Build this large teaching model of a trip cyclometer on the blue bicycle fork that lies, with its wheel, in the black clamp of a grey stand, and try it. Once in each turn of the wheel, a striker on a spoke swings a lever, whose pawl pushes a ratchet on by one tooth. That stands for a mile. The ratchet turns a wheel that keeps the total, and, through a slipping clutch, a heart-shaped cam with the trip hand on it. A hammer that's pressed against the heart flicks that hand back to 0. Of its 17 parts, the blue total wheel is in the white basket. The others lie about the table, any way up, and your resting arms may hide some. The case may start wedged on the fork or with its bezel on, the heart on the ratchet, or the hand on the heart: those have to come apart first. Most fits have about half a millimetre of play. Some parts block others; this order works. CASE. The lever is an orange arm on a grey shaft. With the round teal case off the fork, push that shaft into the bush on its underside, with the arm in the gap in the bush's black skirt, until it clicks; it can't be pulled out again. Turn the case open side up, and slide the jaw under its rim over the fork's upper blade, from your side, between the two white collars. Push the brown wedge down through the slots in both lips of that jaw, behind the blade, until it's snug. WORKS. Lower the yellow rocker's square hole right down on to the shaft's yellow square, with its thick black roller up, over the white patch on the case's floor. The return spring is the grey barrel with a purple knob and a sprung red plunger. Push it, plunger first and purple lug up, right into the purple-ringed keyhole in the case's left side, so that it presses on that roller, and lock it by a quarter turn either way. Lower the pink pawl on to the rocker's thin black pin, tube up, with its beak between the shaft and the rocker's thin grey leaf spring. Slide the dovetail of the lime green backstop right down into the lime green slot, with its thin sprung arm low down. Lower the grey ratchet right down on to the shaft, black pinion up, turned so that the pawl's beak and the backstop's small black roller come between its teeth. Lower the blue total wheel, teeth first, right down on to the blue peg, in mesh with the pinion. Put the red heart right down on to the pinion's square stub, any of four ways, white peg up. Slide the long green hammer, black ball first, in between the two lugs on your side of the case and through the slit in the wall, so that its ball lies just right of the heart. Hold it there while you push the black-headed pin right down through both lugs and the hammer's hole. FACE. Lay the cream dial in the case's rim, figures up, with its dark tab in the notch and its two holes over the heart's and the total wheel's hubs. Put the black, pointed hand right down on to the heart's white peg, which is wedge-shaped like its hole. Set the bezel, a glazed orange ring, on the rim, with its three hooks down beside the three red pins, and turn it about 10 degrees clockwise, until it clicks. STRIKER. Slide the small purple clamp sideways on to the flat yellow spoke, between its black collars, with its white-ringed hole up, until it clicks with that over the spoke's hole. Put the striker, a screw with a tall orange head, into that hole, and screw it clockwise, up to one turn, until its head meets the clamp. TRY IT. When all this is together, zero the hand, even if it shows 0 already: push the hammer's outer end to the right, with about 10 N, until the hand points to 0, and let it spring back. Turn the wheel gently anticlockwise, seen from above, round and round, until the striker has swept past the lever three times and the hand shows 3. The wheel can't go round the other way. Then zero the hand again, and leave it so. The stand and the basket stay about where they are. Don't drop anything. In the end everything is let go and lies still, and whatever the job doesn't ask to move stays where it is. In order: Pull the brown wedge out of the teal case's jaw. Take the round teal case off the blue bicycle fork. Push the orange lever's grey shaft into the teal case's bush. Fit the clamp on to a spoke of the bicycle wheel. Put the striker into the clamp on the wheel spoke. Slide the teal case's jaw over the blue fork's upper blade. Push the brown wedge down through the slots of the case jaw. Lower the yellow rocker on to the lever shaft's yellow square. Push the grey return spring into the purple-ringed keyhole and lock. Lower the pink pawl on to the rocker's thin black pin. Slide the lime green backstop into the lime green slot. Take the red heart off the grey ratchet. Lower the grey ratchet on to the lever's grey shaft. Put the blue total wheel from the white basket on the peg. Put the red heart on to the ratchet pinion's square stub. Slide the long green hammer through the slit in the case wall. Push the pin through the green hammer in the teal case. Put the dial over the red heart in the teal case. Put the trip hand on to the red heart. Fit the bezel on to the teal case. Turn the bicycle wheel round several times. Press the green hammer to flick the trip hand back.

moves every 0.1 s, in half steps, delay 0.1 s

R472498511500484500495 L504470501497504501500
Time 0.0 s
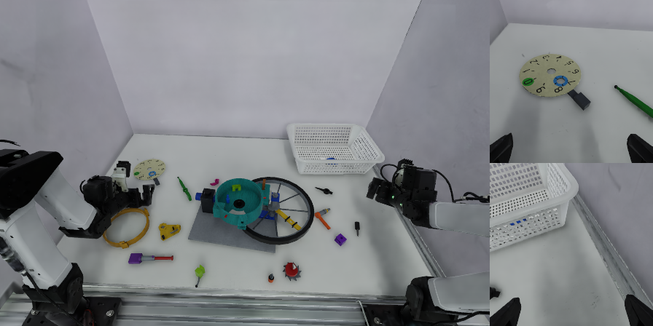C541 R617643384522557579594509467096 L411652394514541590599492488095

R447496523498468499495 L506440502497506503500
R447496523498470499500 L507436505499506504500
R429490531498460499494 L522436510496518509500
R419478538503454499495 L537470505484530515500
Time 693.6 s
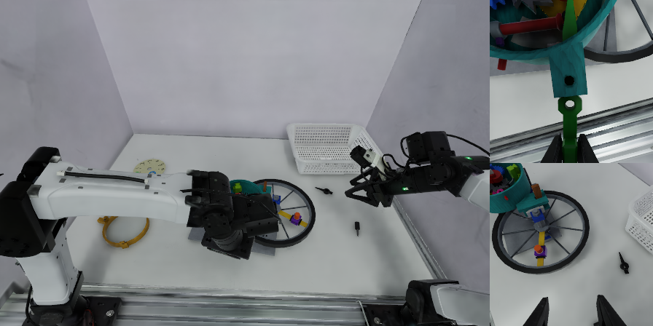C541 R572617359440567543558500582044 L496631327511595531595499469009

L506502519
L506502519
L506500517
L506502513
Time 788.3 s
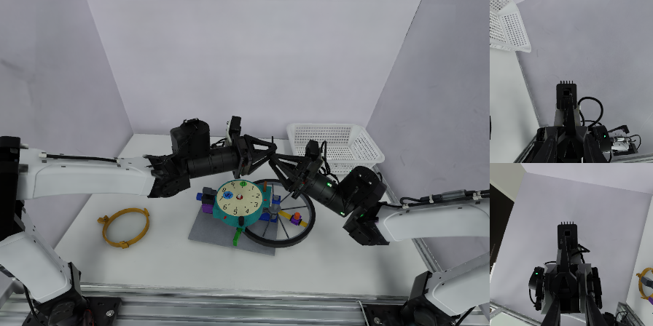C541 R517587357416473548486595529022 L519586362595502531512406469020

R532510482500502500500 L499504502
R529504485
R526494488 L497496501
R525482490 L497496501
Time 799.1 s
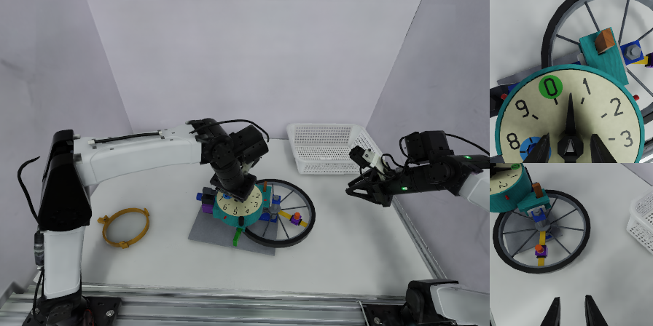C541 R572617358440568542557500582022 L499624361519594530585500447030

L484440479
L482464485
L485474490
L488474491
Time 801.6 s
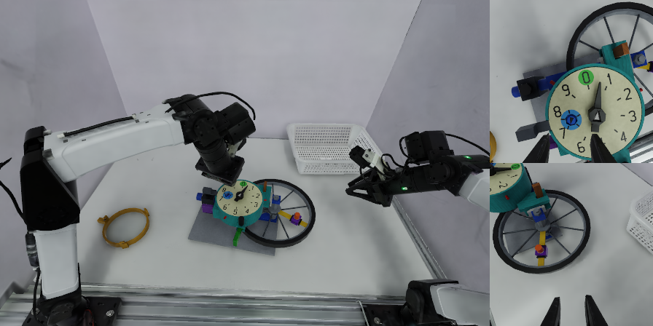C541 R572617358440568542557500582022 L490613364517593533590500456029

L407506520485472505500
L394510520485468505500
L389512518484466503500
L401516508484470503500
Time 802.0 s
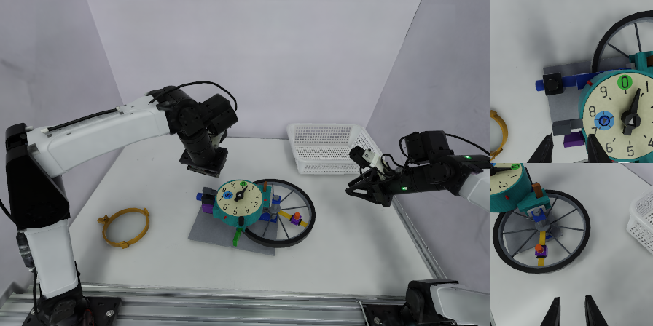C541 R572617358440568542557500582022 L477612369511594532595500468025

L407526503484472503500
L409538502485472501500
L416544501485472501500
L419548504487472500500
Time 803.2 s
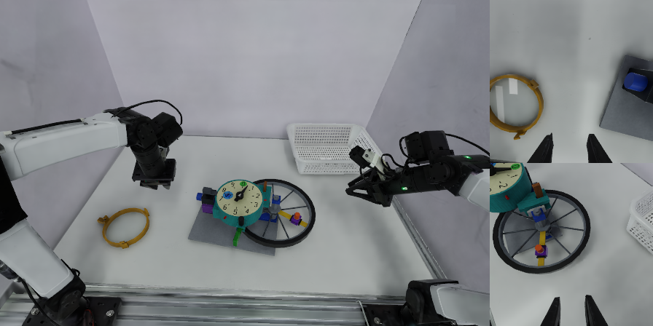C541 R572617358440568542557500582022 L440631370497598521600502507025

L460552492497482492500
L462552488497482492500
L463554484498482493500
L458560476496482494500
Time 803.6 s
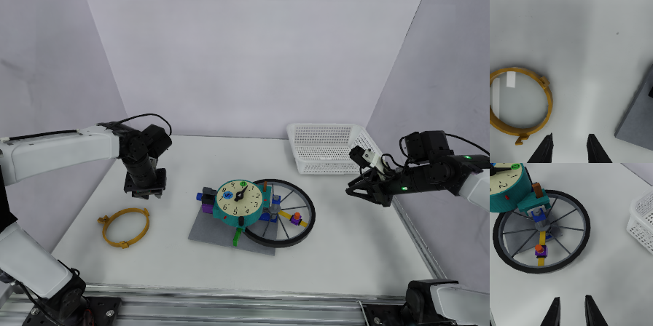C541 R572617358440568542557500582022 L433639368495598520599502515025

L461552479496482494500
L472546489497486492500
L482542496498490493500
L487540495498492495500
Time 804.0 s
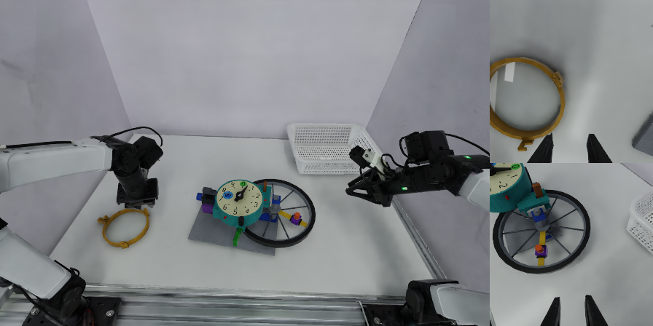C541 R572617358440568542557500582022 L427646365495598518597501522025

L491538496498494495500
L491534495496494494500
L489532494495494496500
L489532494495494496500
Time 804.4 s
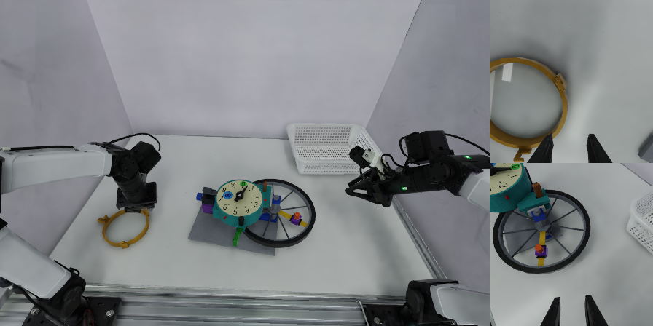C541 R572617358440568542557500582022 L426649365495598519597500524025

L490532492494494498500
L489534489493494497500
L491528490493496497500
L491524490493496497500
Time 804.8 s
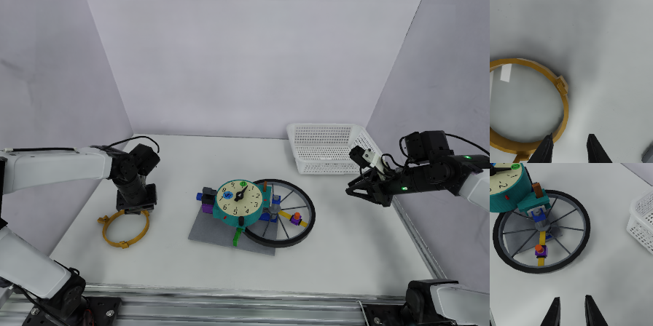C541 R572617358440568542557500582022 L425651365495598520597499525025

L493522491493496497500
L493522489493496497500
L493522489492496499500
L494520487492498499500
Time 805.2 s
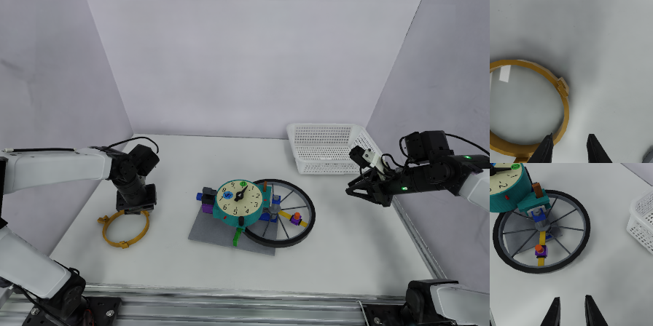C541 R572617358440568542557500582022 L425652365496598520597499526025

L495518490492498499500
L497514492494498500500
L498510495
L499504497
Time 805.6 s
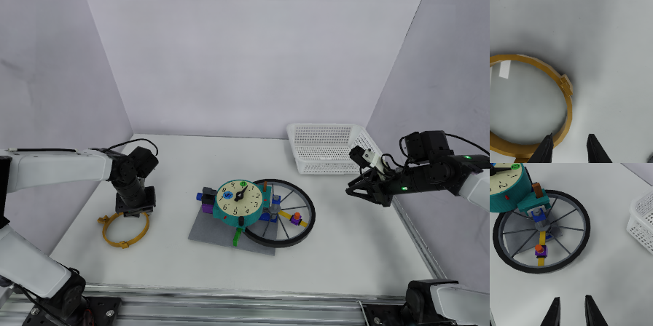C541 R572617358440568542557500582022 L424654364496598517596499527025

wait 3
L499510502
L500520506
L499530508
L498534510500498500500
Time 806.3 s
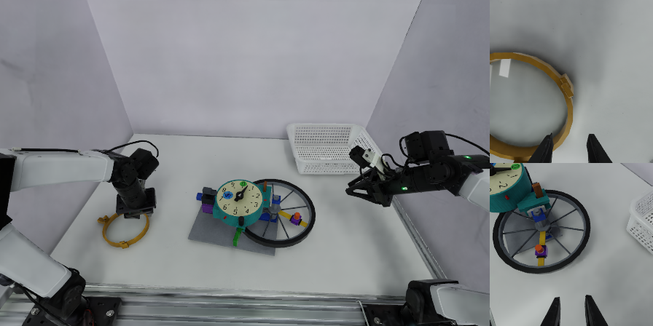C541 R572617358440568542557500582022 L424657364496599516596500527025

L499522508
L501512509
L502504507
L502502507
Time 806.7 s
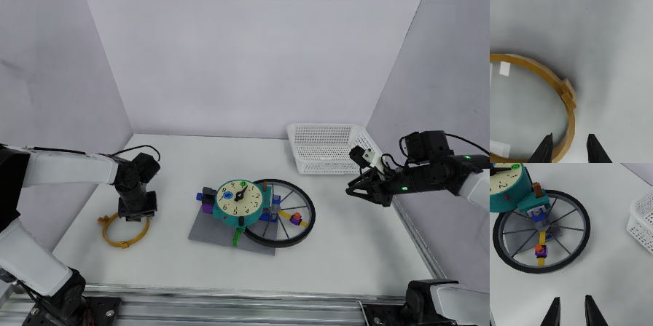C541 R572617358440568542557500582022 L424660364496599516596500528025

L500504504
L499508502
L499510502
L499512502
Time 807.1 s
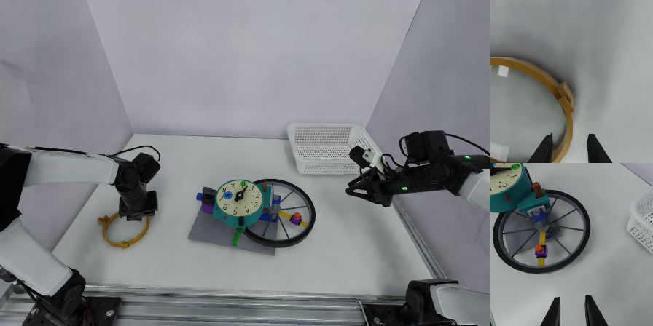C541 R572617358440568542557500582022 L424660365496599516596499528025

L499512502
L500512504
L500512504
L500512504
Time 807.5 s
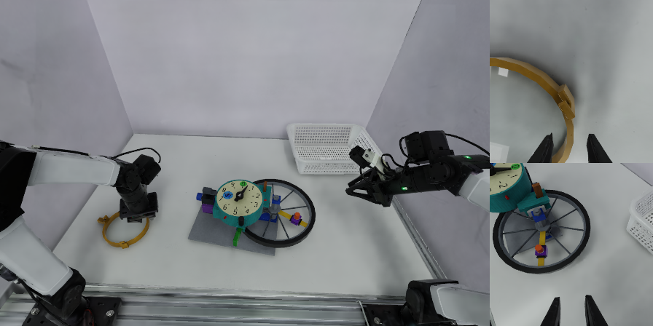C541 R572617358440568542557500582022 L424662365496599516596500528025

L499512504
L499512504
L499512504
L501508503
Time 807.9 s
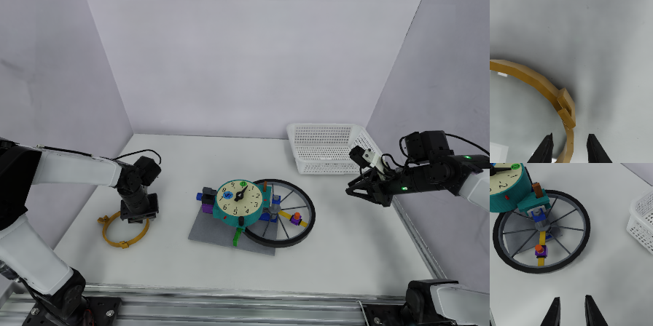C541 R572617358440568542557500582022 L424664365496599516596500529025

L501504503
hold
hold
hold
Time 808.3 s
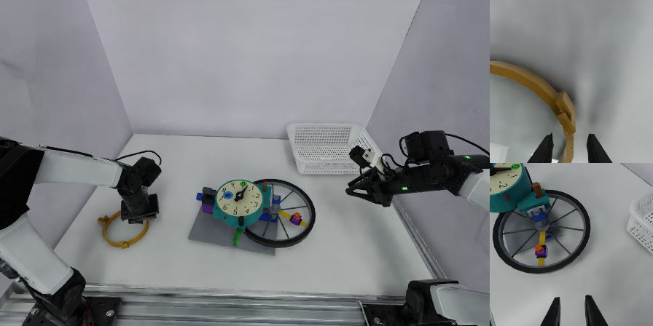C541 R572617358440568542557500582022 L424665366496599516596499529025

L500502500500502500476
L500502500500502500476
L500502500500502500487
L501502498500502500495
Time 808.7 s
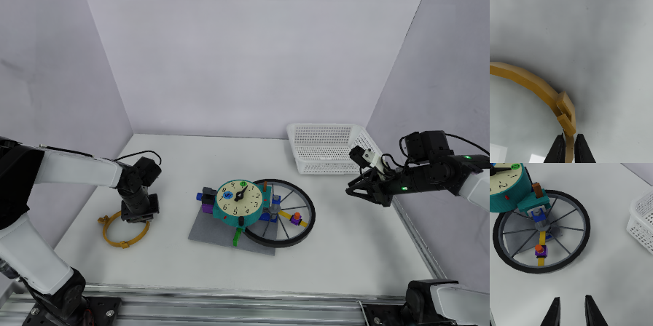C541 R572617358440568542557500582022 L424665366496599517596499529006

L500500500500502500495
L498500499500502500495
L498502499
L500500500
L498500499
L498500499
R483478504488506510500 L504466501502506501495
R466458511477512521500 L507432503503510499495
R451438516465518530500 L519424512510524497495
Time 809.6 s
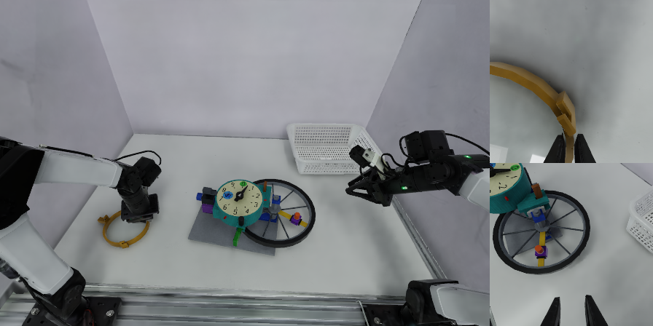C541 R571616359439567542558502581022 L424664366496599516596499527006

R441434510458520533500 L534420523518536496495
R438440500449522534500 L546432532525546497495
R436444493444522535500 L550444532525552497495
R436446489442522536500 L559446537527556495495
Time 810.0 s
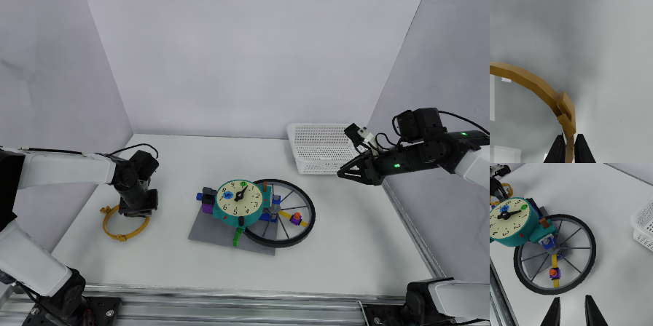C541 R563605364434565539564520574022 L426658367500598520599497514006

R437448487440522533500 L563440543532556495495
R435448484439520532500 L566434546536558494495
R435448484437520530500 L569432545538558495495
R434450482436520527505 L569430545541558494495
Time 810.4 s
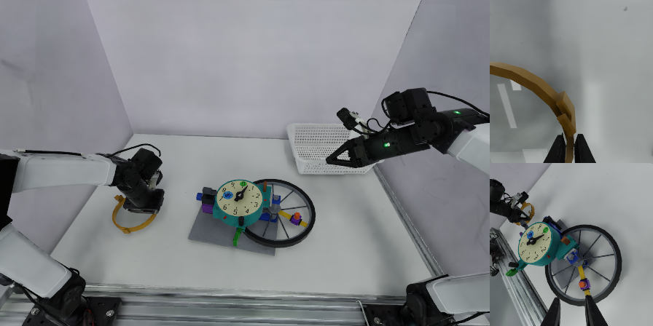C541 R553595365428562531566545560022 L432655369506596526599496489006

R436452478436520527505 L569428543543556495495
R435456473435518525500 L571426539544556495495
R436456472434518522500 L569426537544556497495
R436458472435518520500 L569426532544556497495
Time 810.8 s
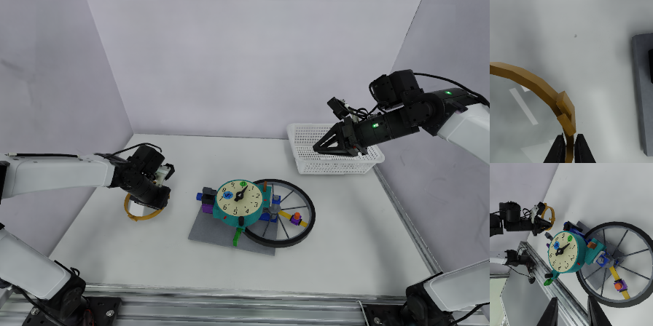C541 R543587364423560523563566541027 L439650373515592536593499464006

R437460470433516518500 L568426530544554497495
R438462466432516517500 L567424525546554498495
R439462464432516515500 L571420522546554498495
R438464460431516513500 L569418520548554499495
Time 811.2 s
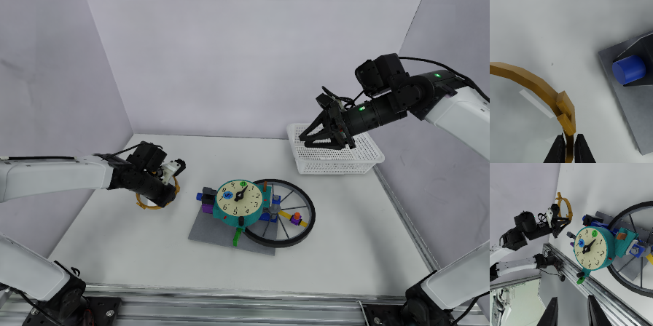C541 R533579363419557513559579517027 L446645376523587544582507443006

R439466458432516511500 L570416518550552498495
R442468457431514508500 L569412515552550498495
R442470455431514506500 L569410511554550499495
R446474452430514504505 L567404508556548500495
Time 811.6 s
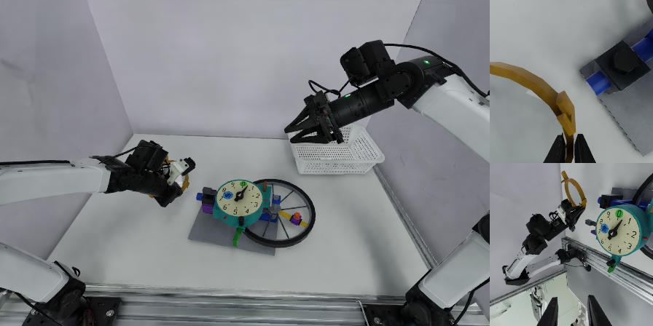C541 R523572360416555504554584490027 L452640376532581550566519427006

R444474449429514501505 L564400505558546498495
R446476445430512499500 L563400502558544498495
R446478445430512497500 L562398500560542499495
R438498444438510496500 L562398500561540497495
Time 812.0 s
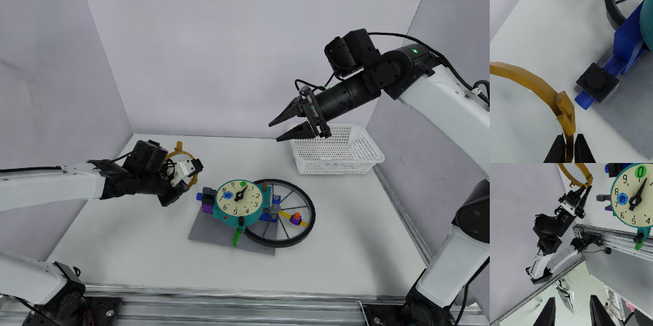C541 R514567355415552494551579464031 L459633375541572556548535420006

R428514447444508496500 L560398499561540497495
R445518460459506495500 L547410505551528496495
R464514482475506497500 L546406502551528496495
R485512499485506499500 L549404499553530494495
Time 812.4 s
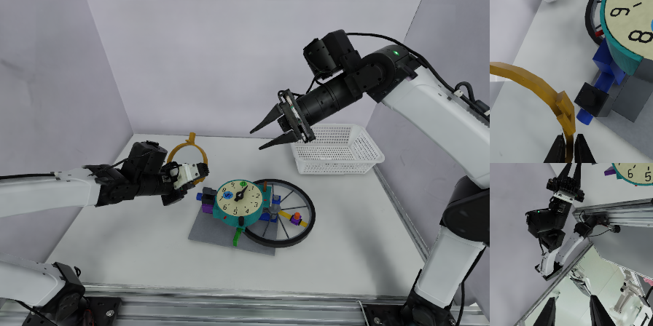C541 R505567347415551485551567446031 L465627374548564560532551420006

R492510503492504499500 L553400494559536497495
R496512505 L557396491562538495495
R497510501 L559394490564538494495
R497510501 L561394487565540492495
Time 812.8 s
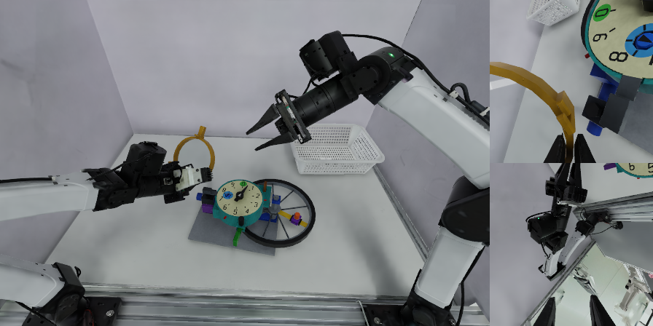C541 R503567347415551484550565443031 L469623373555555563518566427006

R498508499 L561396485565540492495
L560396482565540492495
L561396480567540491495
L560400476567540491495
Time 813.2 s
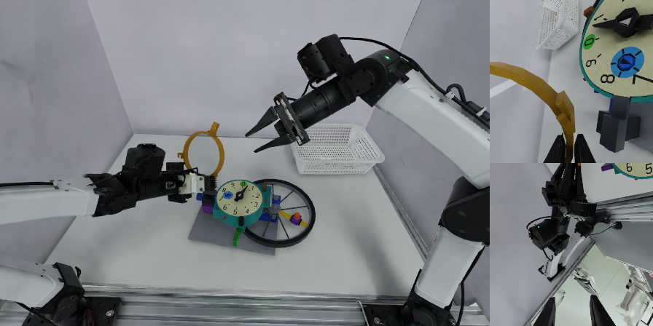C541 R503568347416551484550564442031 L475618371563545563502580440006

L559408473567540491495
L557414472567538491495
L555422467567536491495
L550432463567534491495
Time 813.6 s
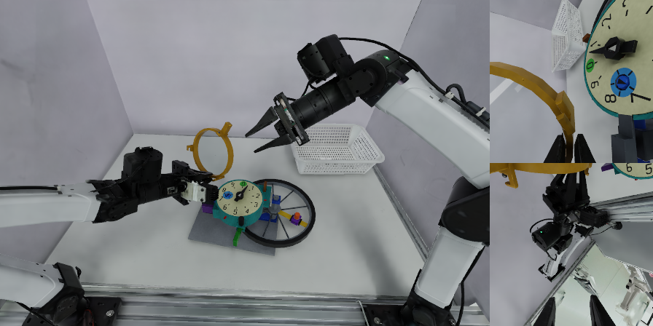C541 R503568347415551484550564442031 L481614368574531560489593464006

L543434459566530489495
L537430458563528485495
L533426463558522483495
L527422468552520481495
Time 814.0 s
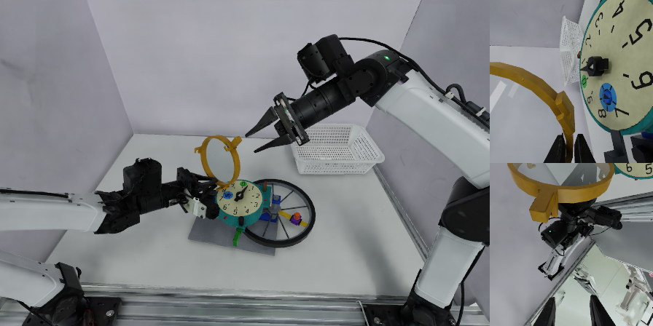C541 R503568347415551484550564442031 L484615364579523556483597484006

L525424469548516482495
L521428467543516482495
L519434467541514483495
L518436468536514484495
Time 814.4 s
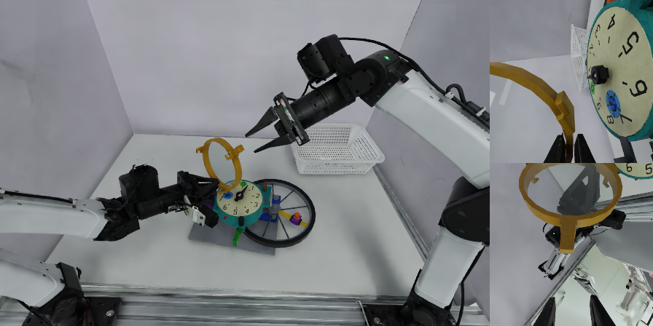C541 R503568347415551484550564442031 L485613360583513554482598503006

L515438476528512483495
L516440480522510482495
L515442484517508483495
L514446486515506484495
